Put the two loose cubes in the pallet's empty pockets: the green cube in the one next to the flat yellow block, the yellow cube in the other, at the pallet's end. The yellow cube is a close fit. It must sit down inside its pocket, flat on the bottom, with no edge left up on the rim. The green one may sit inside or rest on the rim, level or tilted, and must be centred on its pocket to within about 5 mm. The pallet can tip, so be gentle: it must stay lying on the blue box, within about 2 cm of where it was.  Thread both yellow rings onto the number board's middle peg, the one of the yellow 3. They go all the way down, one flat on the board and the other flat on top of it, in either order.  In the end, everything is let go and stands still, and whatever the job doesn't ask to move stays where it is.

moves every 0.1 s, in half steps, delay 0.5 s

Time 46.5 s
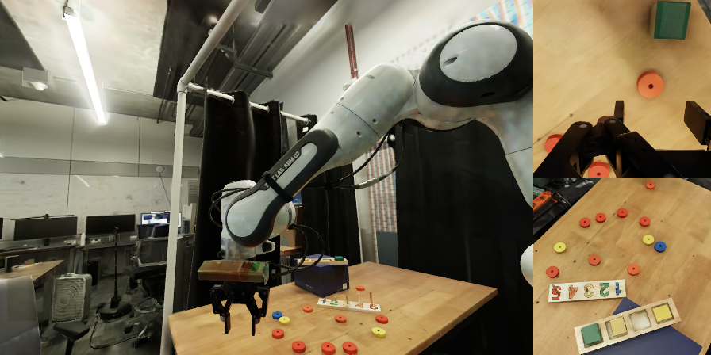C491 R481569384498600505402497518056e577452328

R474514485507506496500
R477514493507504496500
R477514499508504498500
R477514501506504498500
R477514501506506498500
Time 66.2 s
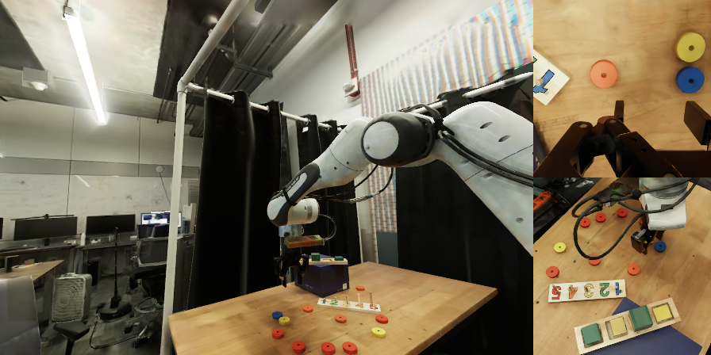C491 R520570456499600500407499464056e575465356

R485520465501488497500
R490516474501490497500
R494514481503492497500
R496514487503492497500
R496514489503494497500
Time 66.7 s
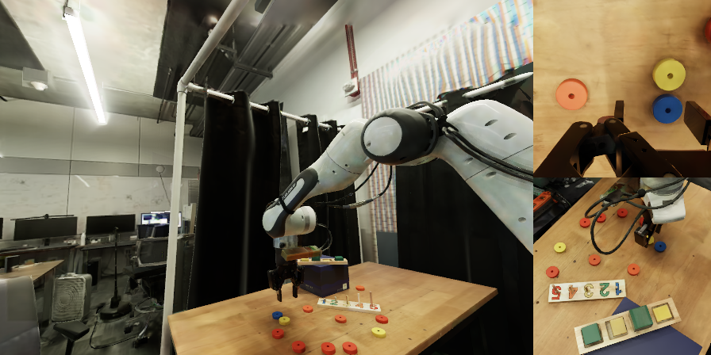C491 R515577448499600499410498456056e573464354

R496514489503494497500
R495514491503494497500
R496514493503494497500
R497510497503494497500
R497508499503496497500
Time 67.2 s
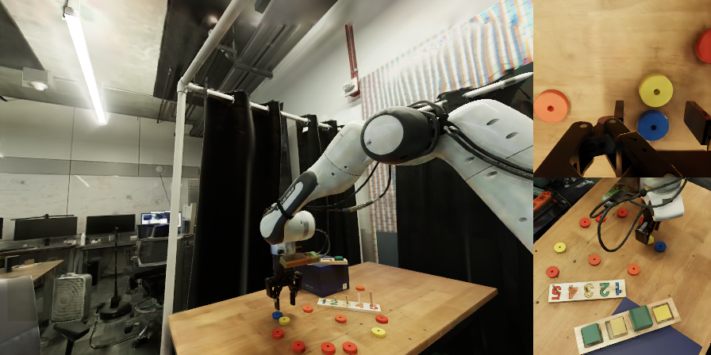C491 R512581443499600498412498452056e572464353

R498504501
R499504503
R499504503
R499504503
R498504501
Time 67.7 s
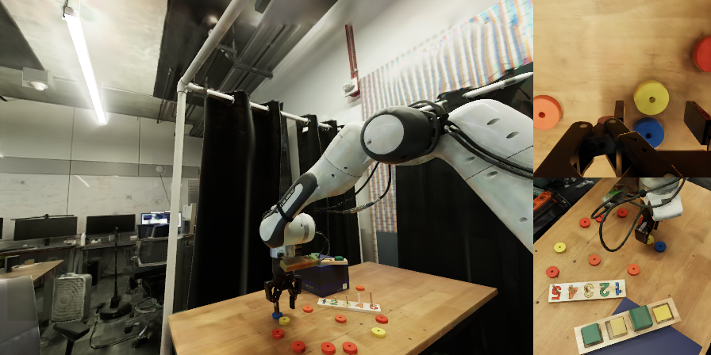C491 R512583442499600498413498450056e572464353

hold
hold
hold
hold
hold
hold
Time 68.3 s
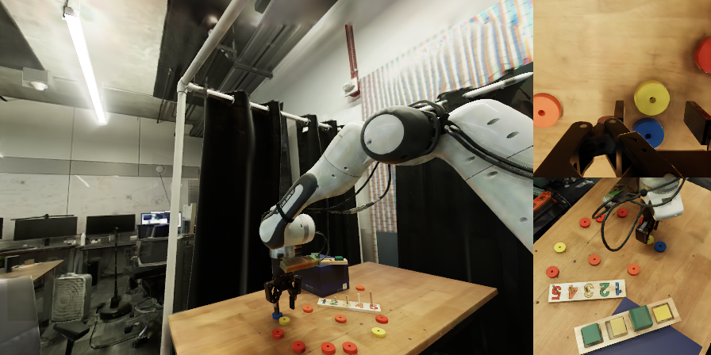C491 R512584442500600499414499449056e572465353

R500508500
R498516501
R497522499
R497520499
R497520499
R497518499
R499518498
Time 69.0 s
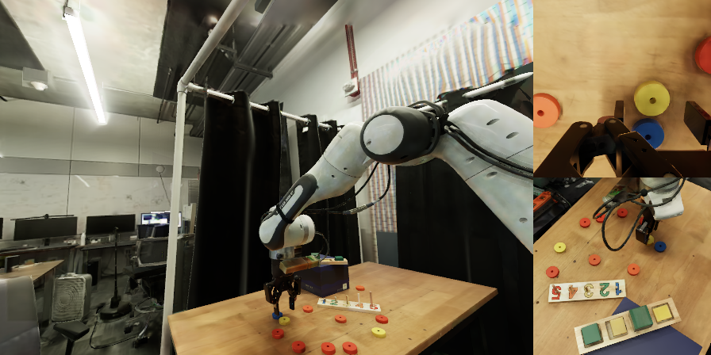C491 R512584442500600500414500449056e572465353

R499514498
R499510498
R497508499
R497504499
hold
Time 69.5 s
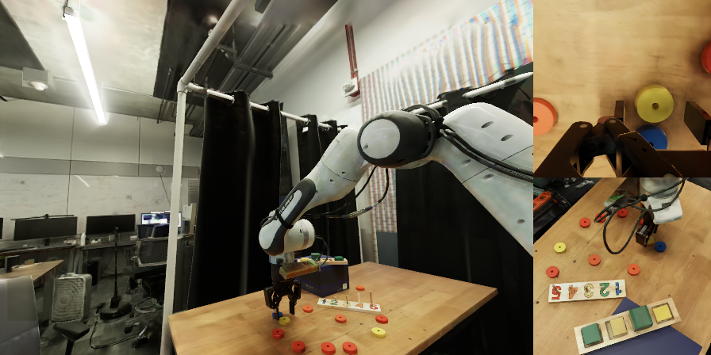C491 R511588442500600500414500449056e571466354

hold
hold
hold
R499500498498502501460
R499502498498500501460
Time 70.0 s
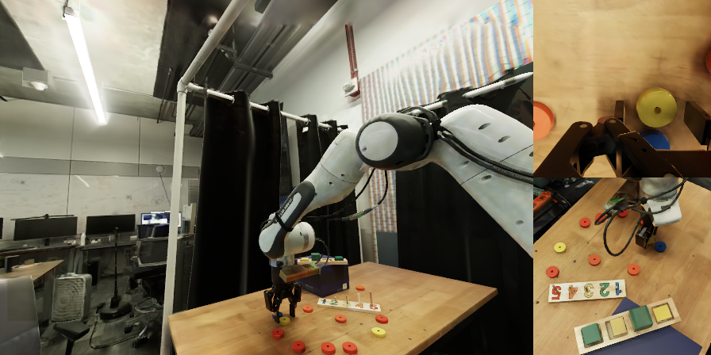C491 R512590442501600500414501449056e570467355

R499502498498500501460
R499504498498500501460
R499502498498500501465
R499502498498500501465
R499502498498500501465
hold
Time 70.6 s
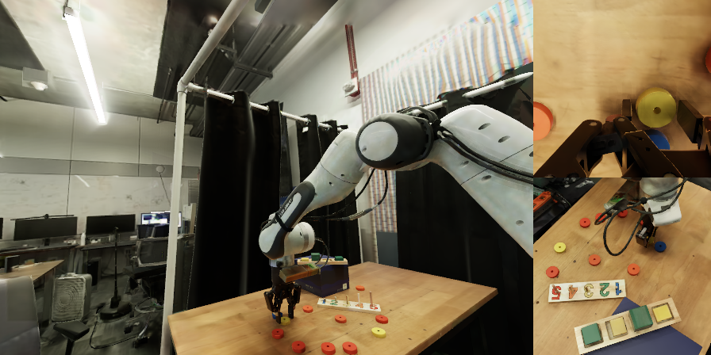C491 R511590442501600500414501449040e570467355

R507480502498498501490
R516456503498496501490
R542446512498486501490
R567440519498478501490
R589440523498472501490
R575454512499476498490
R580462509499474498490
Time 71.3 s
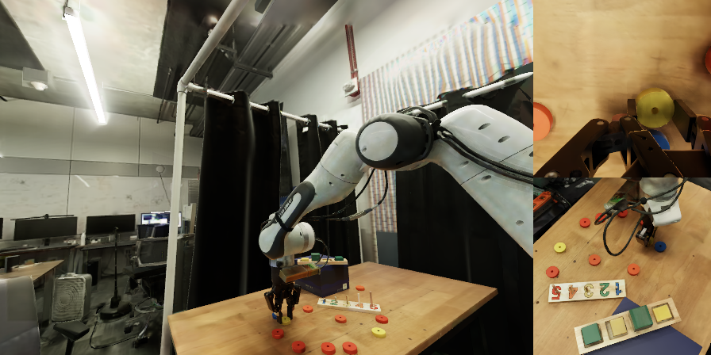C491 R511590442500600500414500449035e570467355

R581464506499470498490
R593464509499466496490
R581468506499472496490
R586464507499472496490
R588464508499470496490
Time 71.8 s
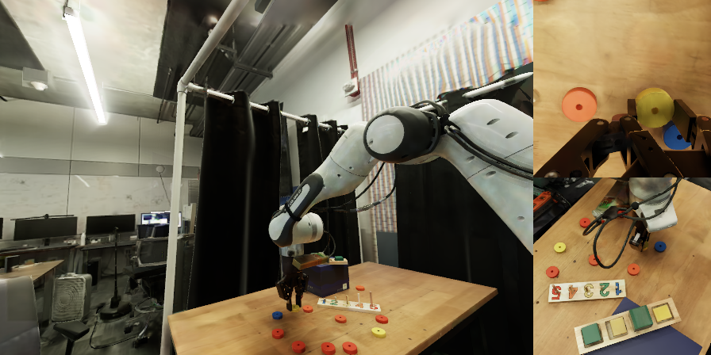C491 R521583447499600500419499442035e576464355

R598462511501466496490
R582466508501472497490
R585466509501472496490
R588468508499468496490
R596468512499466496490
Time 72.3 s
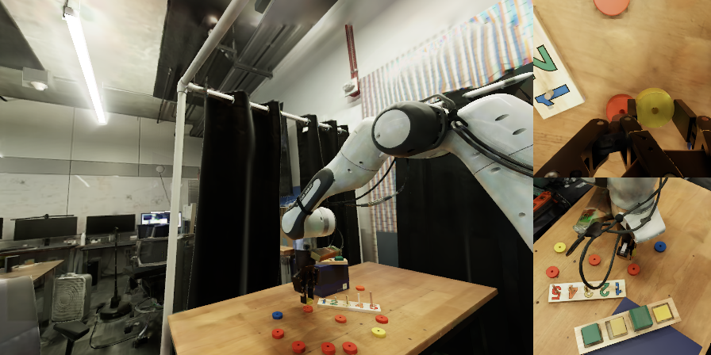C491 R534579451499600499428499431035e581461354

R582472508501472496490
R582480508501472496490
R577486505501472496490
R575490504499472496490
R569492506499474496490
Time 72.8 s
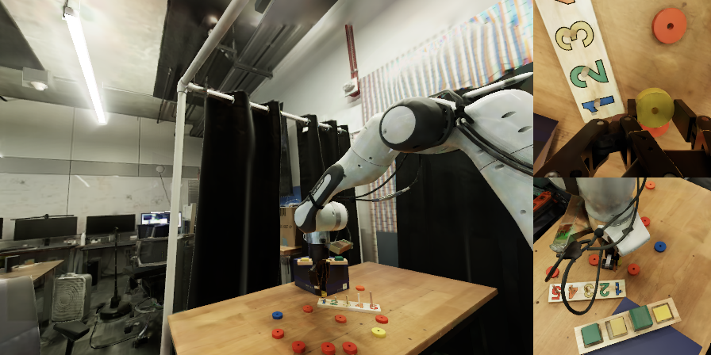C491 R548575455499600500439499421035e586459354

R560490504499478496490
R547496502499480498490
R537500499499484498490
R530504497501486497490
R527504498501486497490
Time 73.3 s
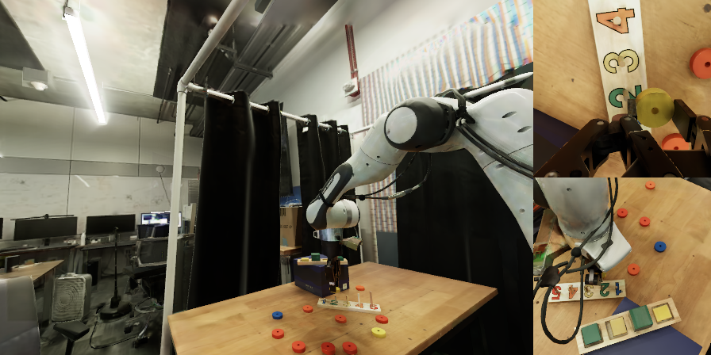C491 R561574459499600500450499413035e590458354

R523506501501488497490
R525506505501488497490
R523506507503488497490
R519504509504490499490
R517502507504492499490
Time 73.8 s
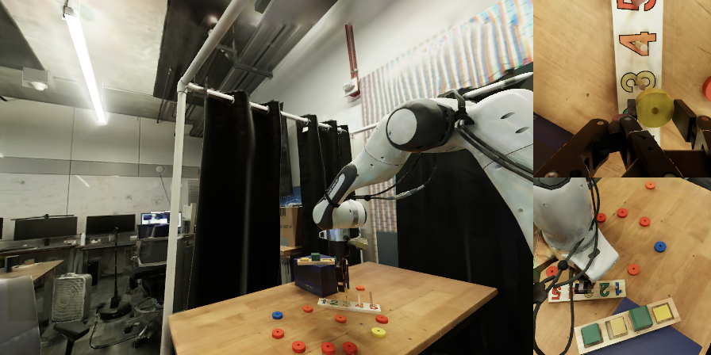C491 R568575460499600499456499410035e592458355

R513500507504492499490
R510498505504492499490
R510498505502494499490
R510498505502494499490
R509498503
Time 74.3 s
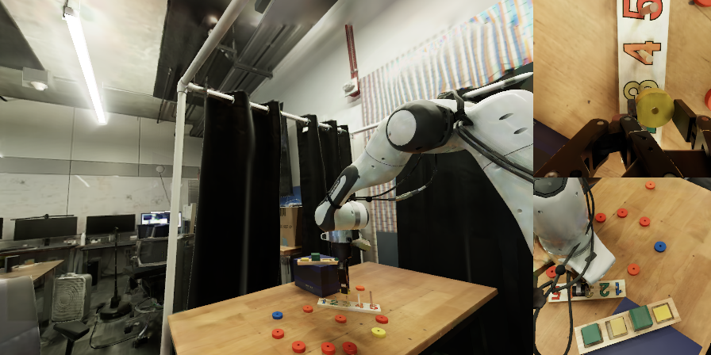C491 R570577460499600498459498409035e592458356

R507498502
hold
hold
hold
hold
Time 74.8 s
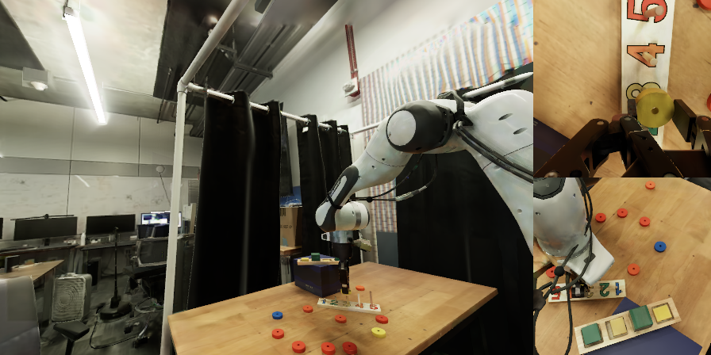C491 R571577460500600499461499408035e593458356

R500500500
R500504500
R500504500
R500504500
R498504501
R498504501
R499504503
R499506503
R499506503
R499506503
R498504501
R498504501
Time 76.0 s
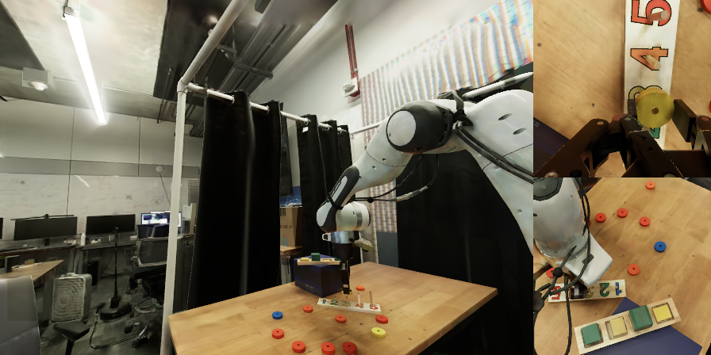C491 R572577460500600499462499408035e593458356

hold
hold
R498502501
hold
R498502501
hold
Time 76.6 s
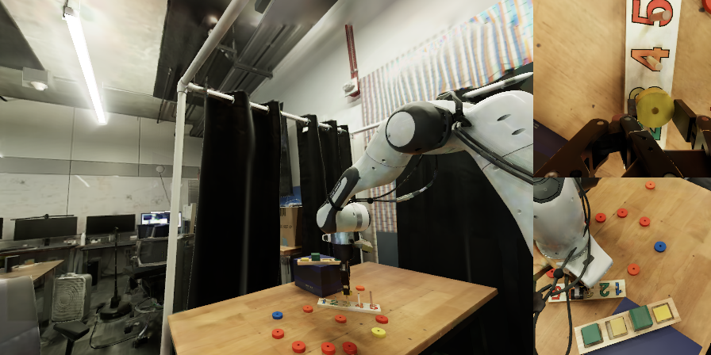C491 R572578461500600499462499408035e593459356

R498502501
R498504501
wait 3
R498502501
R498504501
R498506501
R498508501
R498510501
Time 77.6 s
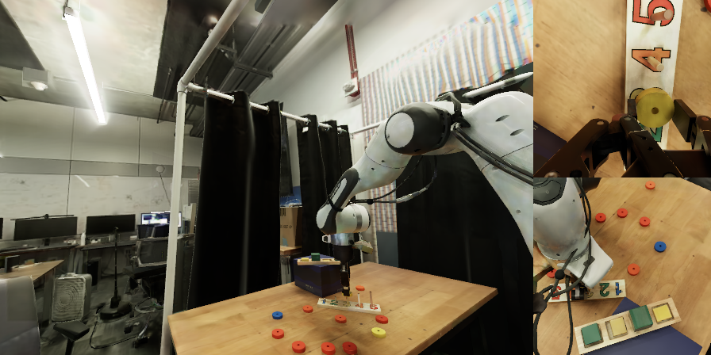C491 R572579461500600500462500408035e592459357

R498510501
R498510501
R497510499
R497510499
R497510499
R499506498
hold
R500492500
R500490500
R500490500
R502490499
R502490499
R501494497
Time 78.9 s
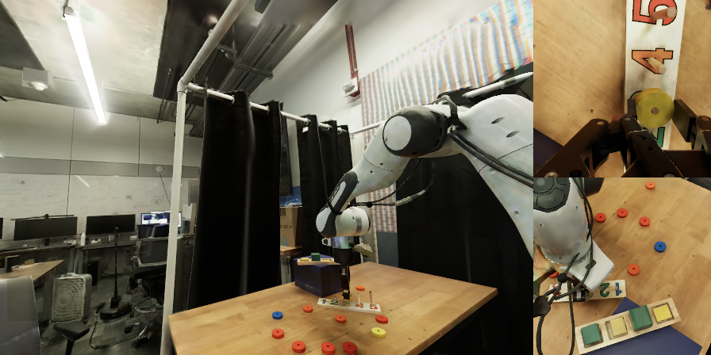C491 R571582461500600499462499408035e592460358

R501496497
R503500495
R503500495
R503502495
R503510495
R503518495
R503522497
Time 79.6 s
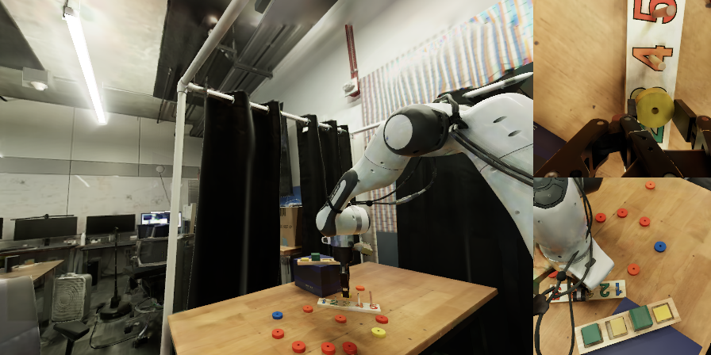C491 R571581461500600500462500408035e592459357

R502526499
R501528504
R500530506
R500530508
R499528511
R499524511
R499520511
R499516511
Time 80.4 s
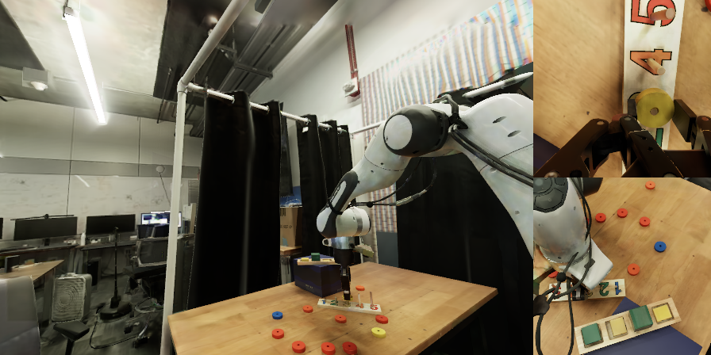C491 R572583460500600498462498408035e592460358

R497514511
R497514511
R497514511
R499512509
R500508506
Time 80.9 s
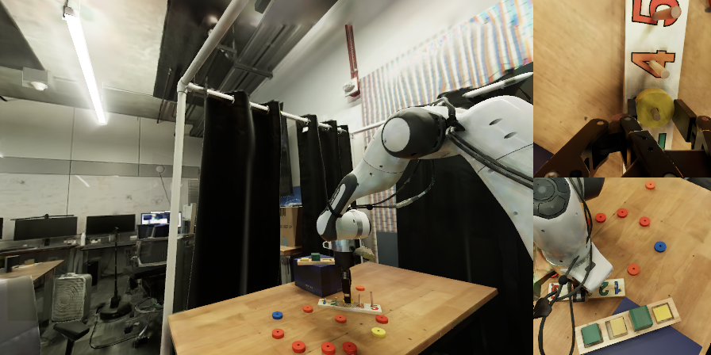C491 R572585459500600498462498408035e591460359

R499504504
hold
hold
hold
R499500503500500500514
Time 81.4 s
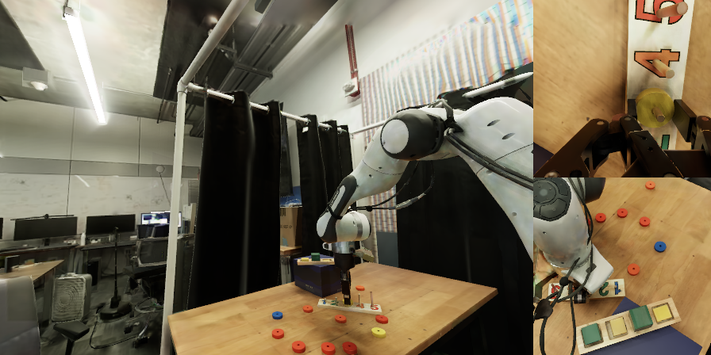C491 R572586460500600499462499408035e591461359

R499498503500500500514
R499498503500500500514
R501498502499500498509
hold
hold
hold
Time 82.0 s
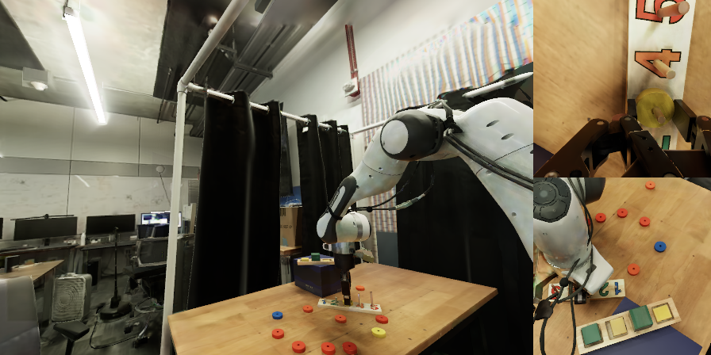C491 R572587461500600499462499408038e591461360

hold
hold
hold
hold
hold
R501474496
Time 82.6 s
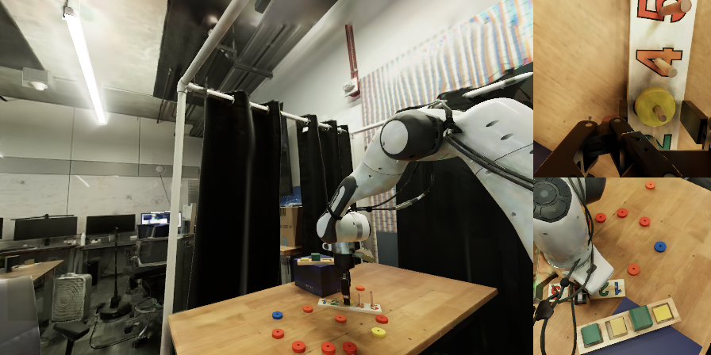C491 R571587461500600500462500408050e591461360

R500450494
R504416467
R510392438
R515404407502502499506
R519430385502502499506
R520460370
R517482392
R516502397
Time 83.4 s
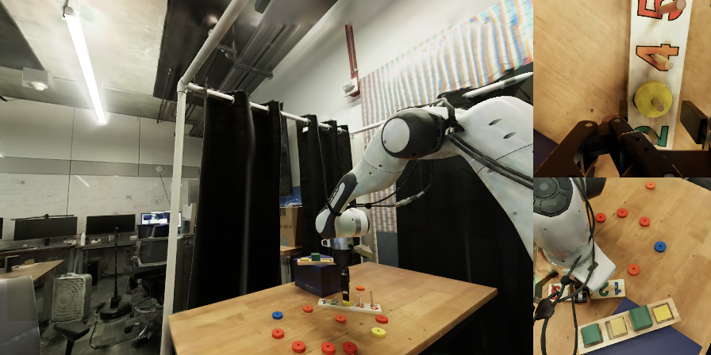C491 R571581461500600499463499407050e592460358

R515518401
R516528397504504501500
R513524414504504501500
R511524415507502502500
R509522422507502502500
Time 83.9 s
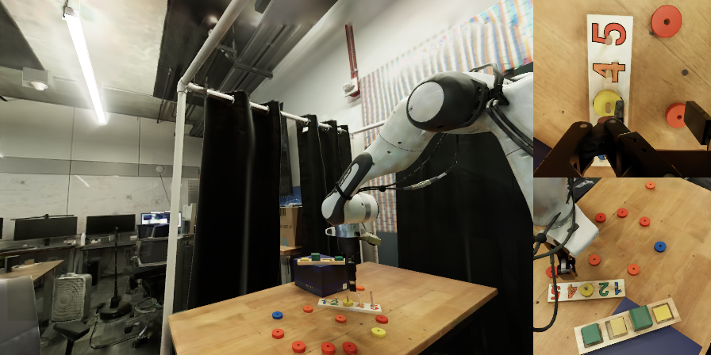C491 R573570446501600498464498407056e598451344

R509524422507502502500
R507522429507504502500
R506516437507504502500
R504514451507504502500
R502512460506502500500
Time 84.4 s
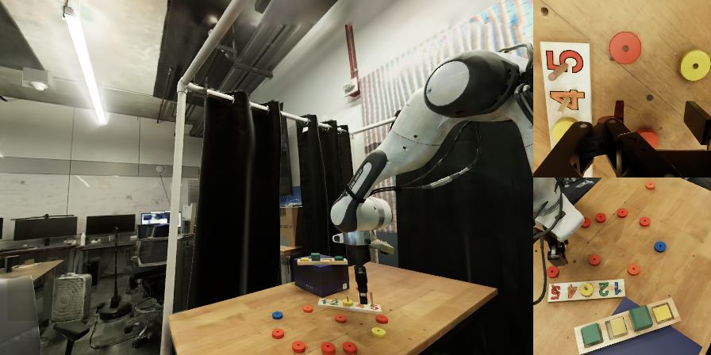C491 R576576433501600497464497407056e601448336

R500512466506502500500
R499512471504502501500
R498514473505504503500
R498512473505504503500
R498512473507504502500
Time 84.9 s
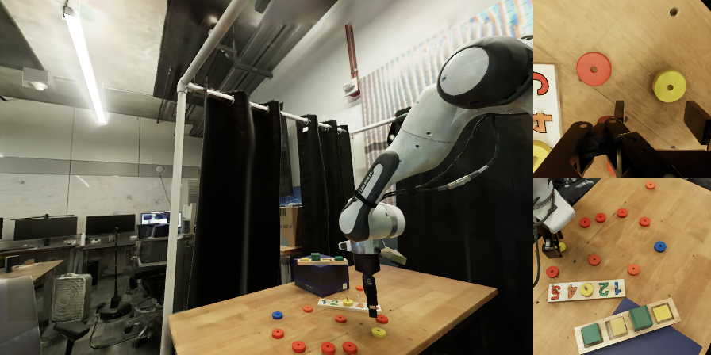C491 R577580423501600497464498407056e603447332

R497508478505504503500
R496504480505504503500
R495500485505504503500
R494498487505504503500
R494498487505504503500
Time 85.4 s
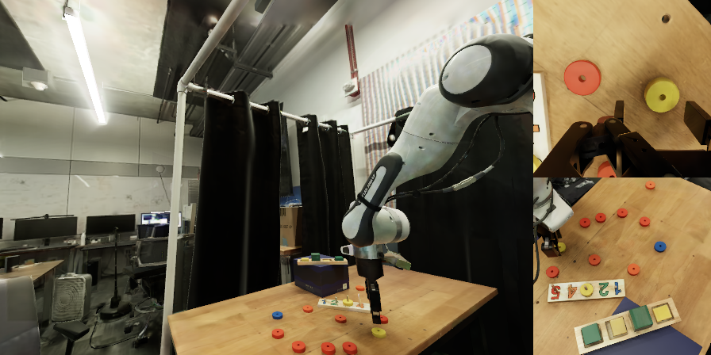C491 R578583421501600497464498407056e604447331

R496498487505504503500
R496496487
R498496488
R500496494
hold
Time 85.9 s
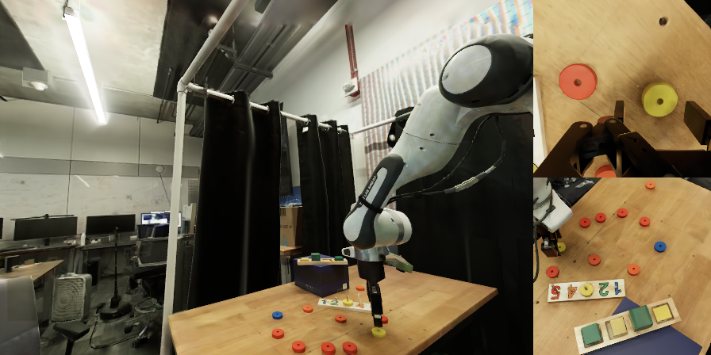C491 R578584420501600498464498407056e604447331

hold
R501502504
R501502504
R501502504
R501502504
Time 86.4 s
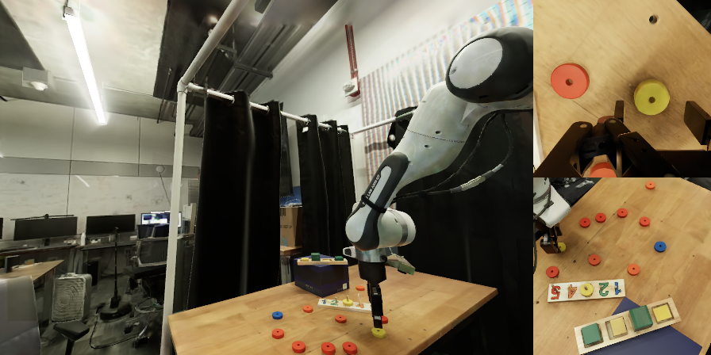C491 R577584418499600500462499407056e605446329

R501502504
R501502504
R501502504
R499502503
R499512503
R498520501
R498524501
R497522499
R497522499
R497522499
R497522499
R497518497
R497514497
